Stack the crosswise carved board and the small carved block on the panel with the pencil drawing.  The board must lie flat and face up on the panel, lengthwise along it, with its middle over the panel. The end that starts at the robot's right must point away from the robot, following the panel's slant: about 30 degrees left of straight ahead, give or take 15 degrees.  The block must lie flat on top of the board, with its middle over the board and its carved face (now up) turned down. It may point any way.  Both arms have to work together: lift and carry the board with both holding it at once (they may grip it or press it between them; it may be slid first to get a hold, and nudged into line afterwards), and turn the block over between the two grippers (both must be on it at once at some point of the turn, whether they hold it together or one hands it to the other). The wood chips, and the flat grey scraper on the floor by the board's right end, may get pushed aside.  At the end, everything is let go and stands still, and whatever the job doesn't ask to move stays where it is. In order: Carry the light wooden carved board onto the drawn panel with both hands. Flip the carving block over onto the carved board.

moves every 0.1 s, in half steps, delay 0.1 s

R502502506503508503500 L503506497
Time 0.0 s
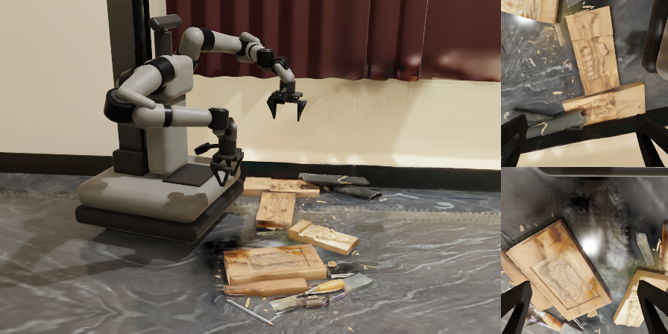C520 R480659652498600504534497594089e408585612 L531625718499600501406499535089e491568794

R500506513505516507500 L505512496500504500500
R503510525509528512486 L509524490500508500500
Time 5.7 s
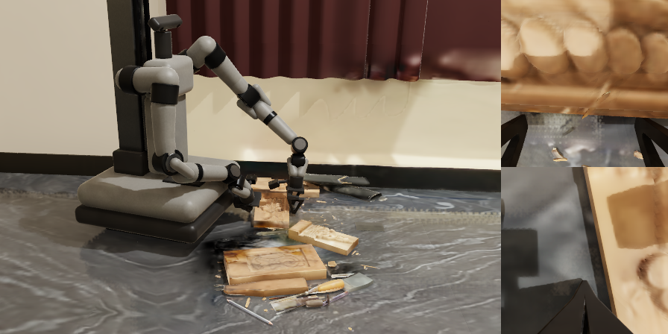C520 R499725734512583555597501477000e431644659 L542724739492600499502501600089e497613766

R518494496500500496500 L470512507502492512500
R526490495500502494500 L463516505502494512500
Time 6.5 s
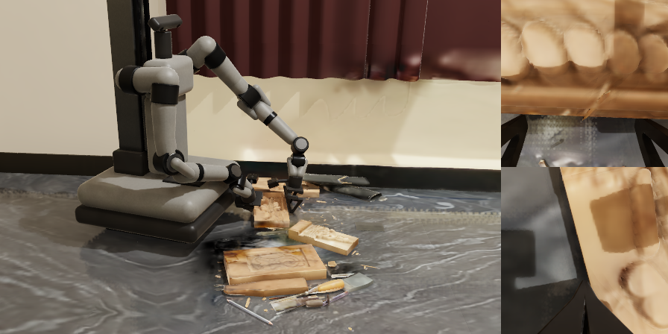C520 R501724735514582555597499477000e431644659 L539724741486599500496500600089e497613765

R553462489500506487500 L449518489498502511500
R556452490499506485500 L447508490499502513500
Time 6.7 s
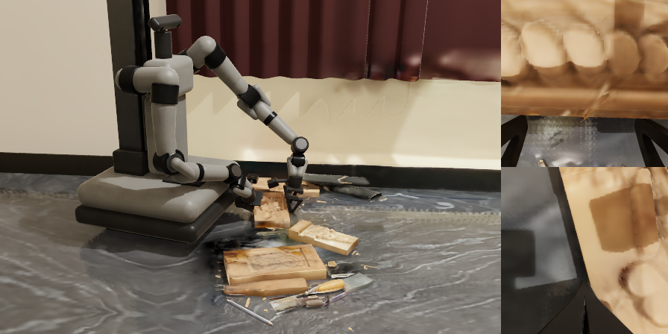C520 R501724734514583555597499477000e431644659 L539724741486599500496500600089e497613766

R560438488499508485500 L451498482497504514500
R563426491500508483500 L456488474496506512500
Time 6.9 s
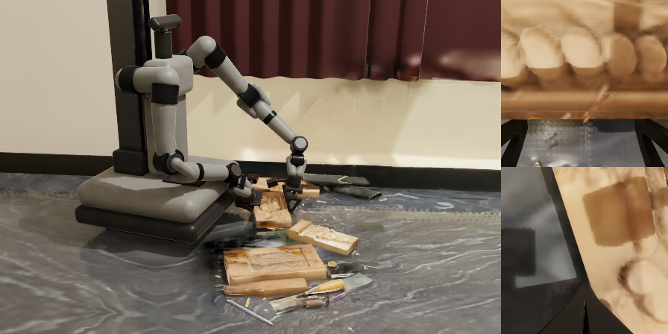C520 R500724734514583553597499476000e431644659 L538724742485599500495499600089e497612767

R568416487500508478500 L459480470496506512500
R567412486500508478500 L455478470496506512500
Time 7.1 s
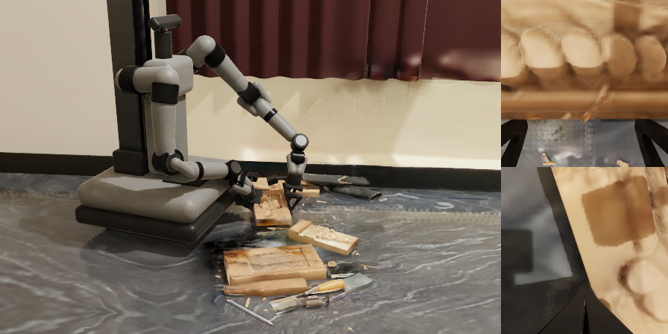C520 R501721733515584553597499475000e431643657 L539720741485599500496499600089e497610769

R564406483498512477514 L454474468495506515500
R564402483495516476505 L454468468496506517500
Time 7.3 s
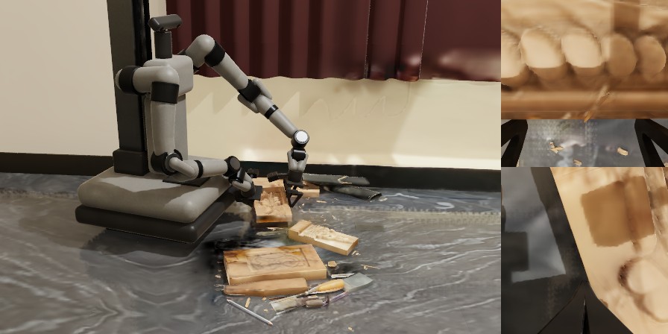C520 R501717732516584551596497474000e430642655 L539717740484599500496499600089e498607771

R563404479494516472506 L456468467496504518500
R562410472491512471500 L454472462495502521500
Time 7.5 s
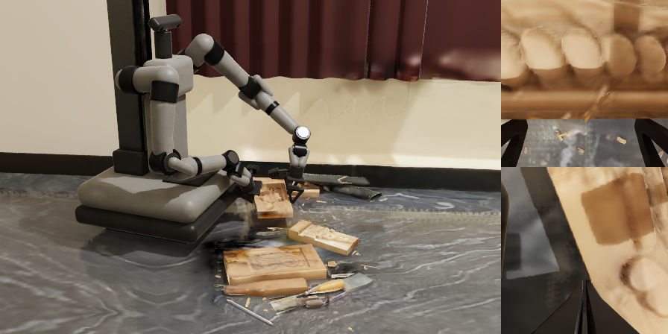C520 R502711731520585549595494470001e429642654 L539712739483599500495499600089e498605773

R559430474493508475507 L455488459494500519500
R557444481499506479507 L457502465493502515500
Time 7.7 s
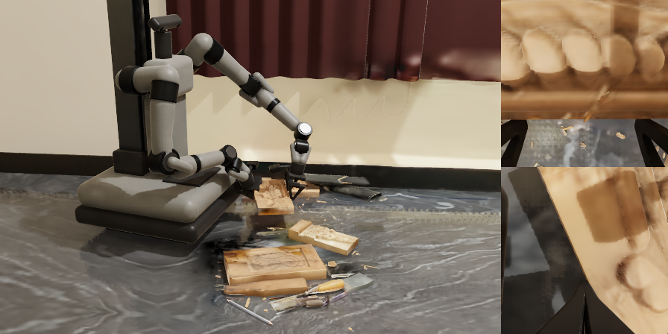C520 R502708729524586546594490468000e429641652 L539708738480598500493499600089e499603773

R554450484499504481507 L455512466494504513500
R556450483499504481507 L455512466494504513500
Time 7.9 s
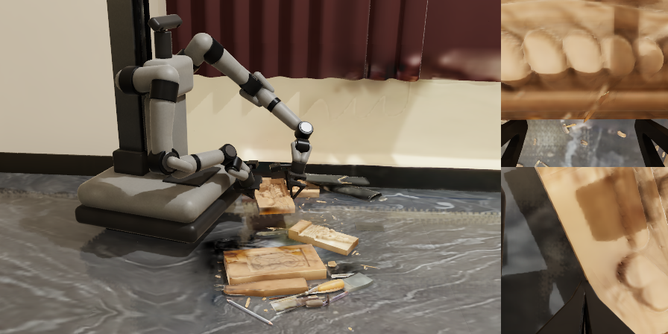C520 R502707728525586545594489468000e428641651 L539707737479598499492499600089e499603772

R556448483499504481507 L457510465494502513500
R557450487501504480507 L458512469494502513500
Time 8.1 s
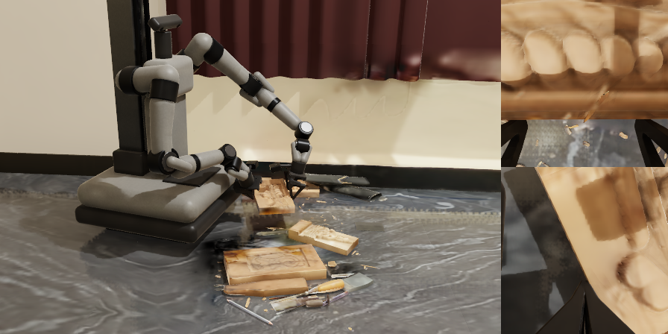C520 R502707727525586544594489468000e428640650 L539707736478598499492499600089e499603772

R557450492501504480507 L459514470493504511500
R558450495501504480507 L460514472495506510500
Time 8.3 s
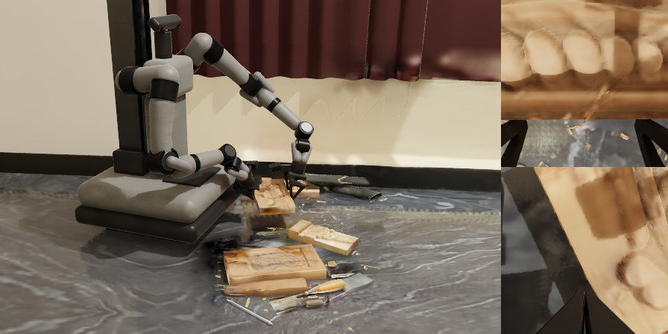C520 R502707726525586544594488468000e428640650 L539707736477597499491499600089e499603772

R558450495501504480507 L460512472495506510500
R556450496502504482507 L460512474495506510500
R558450495501504480507 L459514475495506510500
R558450495501504480507 L460514472495504510500
R558450495502504482507 L460512472493504511500
R559448480500500478508 L460510462494500513500
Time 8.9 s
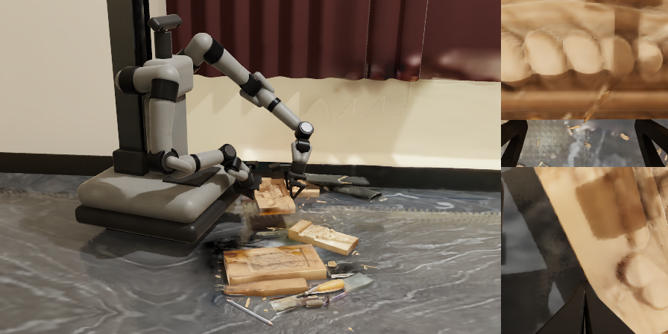C520 R502707726525586544594488468000e428640650 L539707736477597499491499600089e499603772

R559446465500496477508 L461508448493496515500
R563446445499492475508 L464508426491490516500
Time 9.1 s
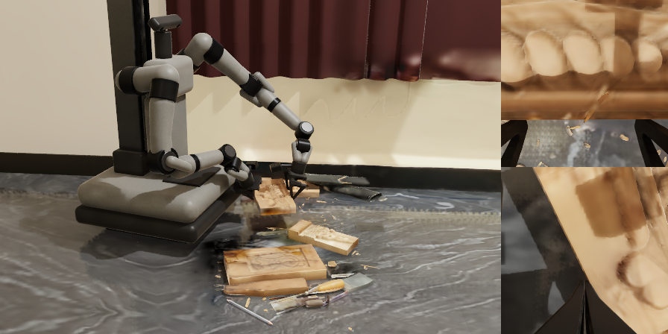C520 R502707724526586544594487470001e428639648 L539707735476597498488499599089e499603771

R565446435497488475507 L464510415491484516500
R563448429498486477506 L461510406490480519500
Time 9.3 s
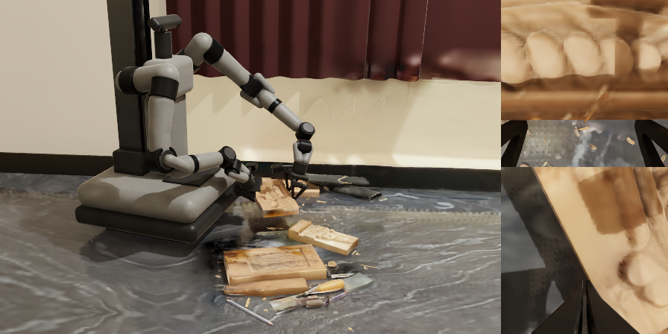C520 R504707718526586543595484474003e427637644 L539706731474597496482499598089e500603769

R560446431500484477505 L458508400488480519500
R556446434500486477505 L454506395486480520500
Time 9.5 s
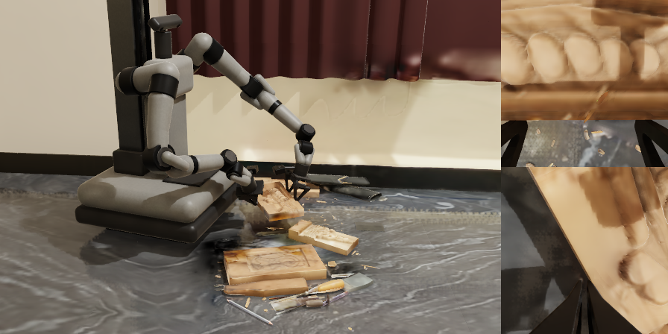C520 R505707710526586543596481479004e427633639 L539706726472596493473499596089e500604767

R554446439498488477505 L453504392485480523500
R552446446500492477505 L454502389482480526500
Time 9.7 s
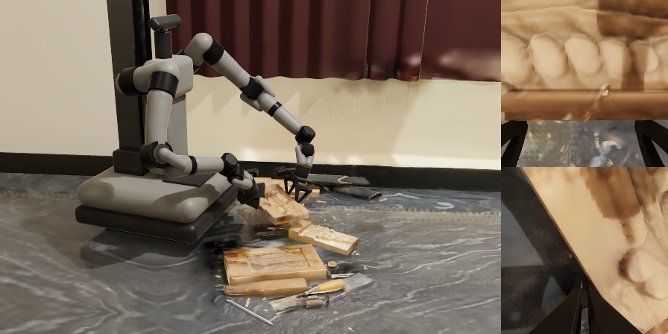C520 R506707701527587542596478483005e425630635 L539706720469594489464499593089e500606765

R551450447500494477500 L452500383480480527500
R549452448500496477500 L449496374477480525500
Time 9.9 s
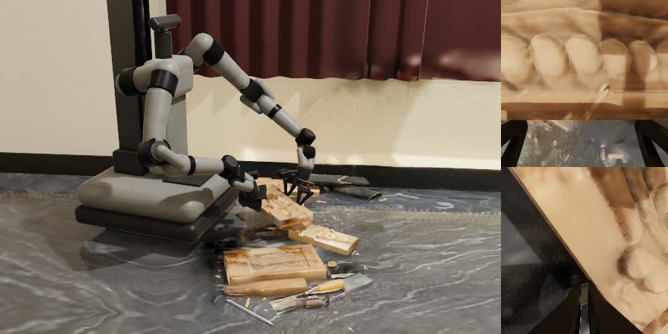C520 R508706694529587541596475486006e424627632 L538707716465592484455499589089e500607762

R548454450502496476500 L449490370475478524500
R548454452504494475500 L446484362474478521500
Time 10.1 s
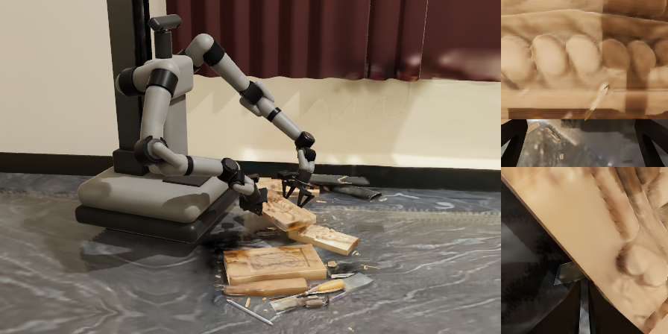C520 R509706685531587538595472487006e423624629 L537707710462590477446498584089e499609761

R545456455506494476500 L442480355473478519500
R540460457511492479500 L434474347474476516500
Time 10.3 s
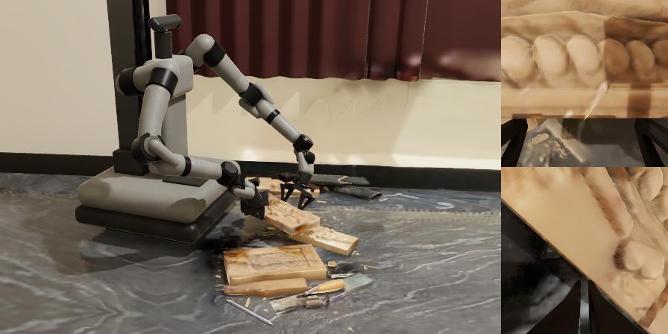C520 R511706676534587536594468488006e421622627 L536708704461587470437498578089e499611760

R540460464514490480500 L432470346475476514500
R536460471517492483500 L427466346474476512500
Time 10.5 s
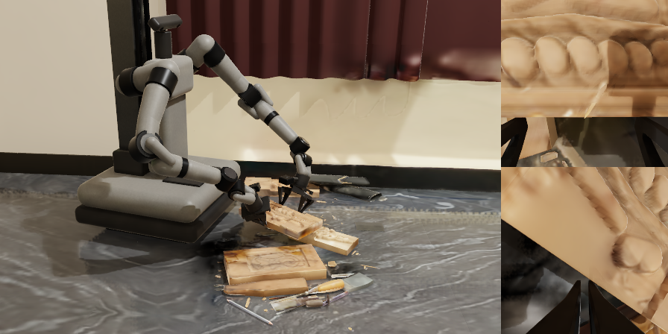C520 R512707666537586536593465489006e420620625 L534708696463585463428499569089e498611761

R534462477520494484500 L423462345476476511500
R530466484524496485500 L421460346476476511500
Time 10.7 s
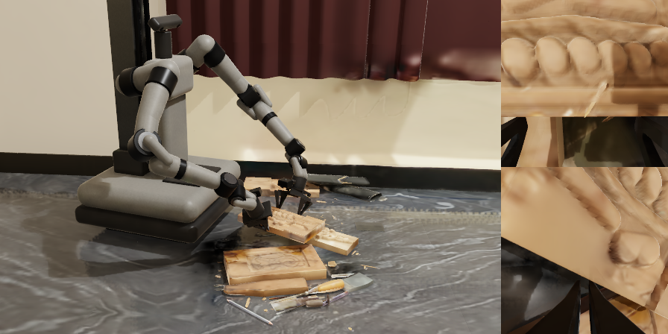C520 R513707656539585536592463488007e419618624 L532708689468584457420499560089e497612762

R528470489527496486500 L421456346476476511500
R526472490528496489500 L419452347478476508500
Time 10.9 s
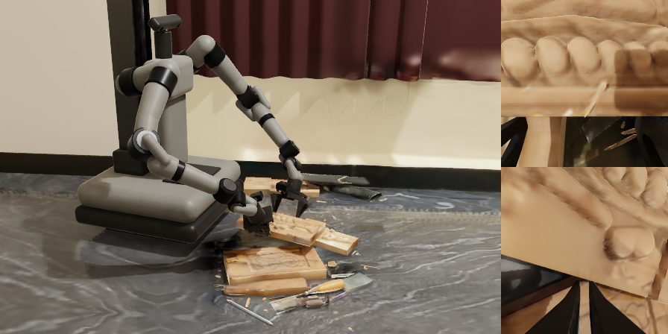C520 R515706647542582538591461485007e419618623 L529708681473583452413500549089e496614763

R521480492530496493500 L417450345478476508500
R518486497530494500500 L419448351479478508500
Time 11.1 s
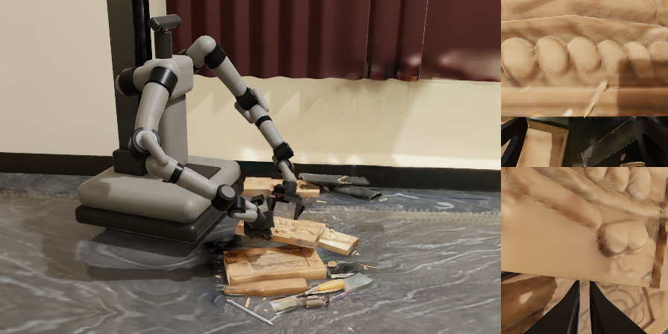C520 R515706638544580541590461480008e420618623 L525707674479583448407500537089e495616762

R516490498529492504500 L422446354479478506500
R516492496525496510500 L426444355480476503500e475544452
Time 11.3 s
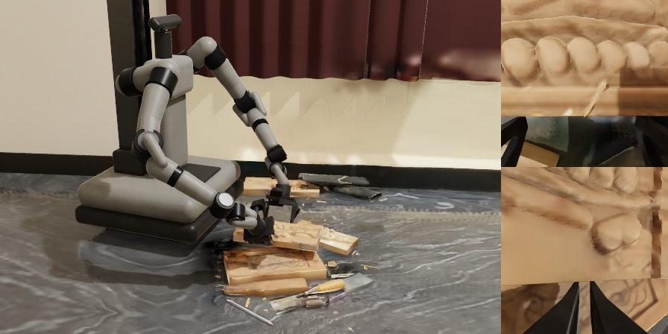C520 R515707630543578545590465476009e423619624 L521708667485582445404500527089e494619760

R519492493522502513500 L431440355480474503500
R518494502516506515500 L438438363480476503500
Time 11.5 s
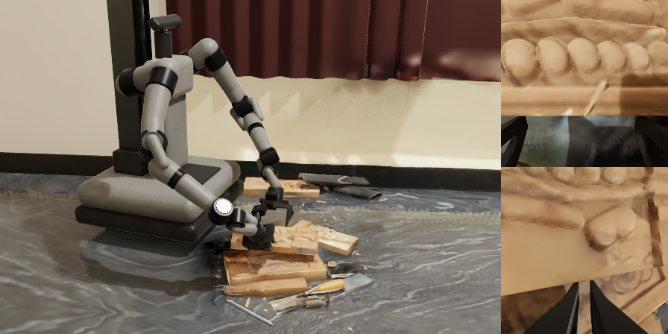C520 R514708622540579547591472471009e426620625 L516708660491583444401500516089e491623757

R514496508512510515500 L447436370480478503500
R512498515510514515500 L454436378479480501500
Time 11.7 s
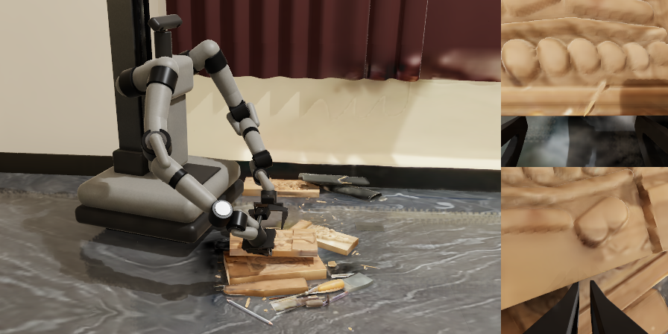C520 R514708616538581545590478464009e429619625 L513708654497583444400500505089e488627753

R504502516510516515500 L456434382477484502500
R496510517507514512500 L456440388477486502500
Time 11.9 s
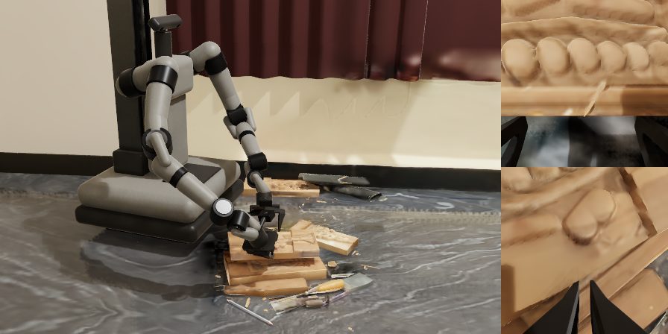C520 R514708611538582541587482454009e429618624 L510708649503583444400501496089e485630749

R494516517506512511500 L463446394479488501500
R496530518505506507500 L472466412484492502500
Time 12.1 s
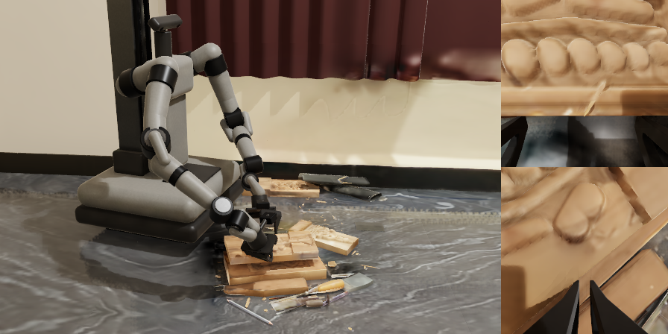C520 R513708607539584537583485447009e428617624 L507709645507582444401501490089e483632746

R497542520504500505500 L480486430485496501500
R499546532507496502500 L489492447487500500500
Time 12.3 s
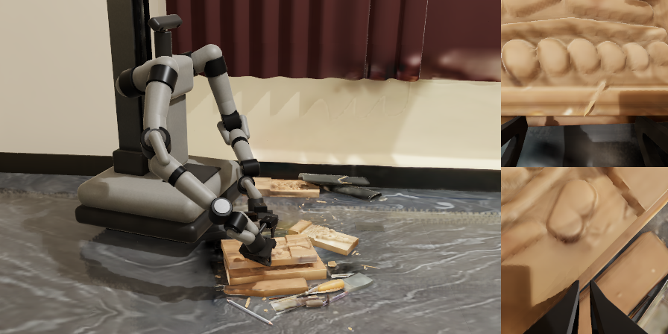C520 R512711604538586534581486443008e429618624 L505711642507582444401500487089e480634743

R500542547510492503500 L495494463489500500500
R502526546510492503500 L497480465489502500500
